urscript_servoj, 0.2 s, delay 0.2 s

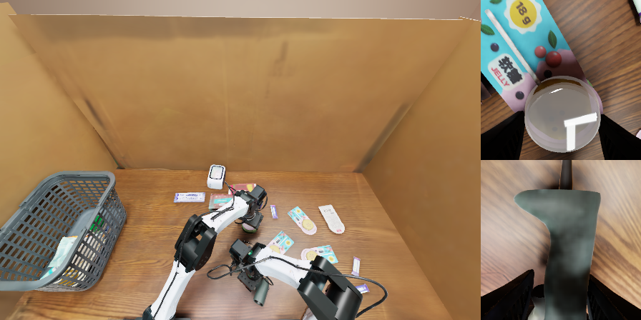R joints 49 93 46 -46 -1 0, 161 -67 27, -1 0 -100, 73 -68 0, 49. L joints -38 134 113 -56 -3 -11, 397 -65 60, 20 -9 -98, -44 -90 -1, 65. Camera -45 -14 913, 71 0 -71, 1 -100 1
servoj([0.8480, 1.6149, 0.8082, -0.8004, -0.0104, 0.0028]) # right
rq_move(129) # right
servoj([-0.6709, 2.3469, 1.9648, -0.9859, -0.0503, -0.1939]) # left
rq_move(87) # left

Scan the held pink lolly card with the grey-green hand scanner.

rq_move(60) # right
servoj([-0.6701, 2.3410, 1.9574, -0.9760, -0.0467, -0.1940]) # left
rq_move(30) # left
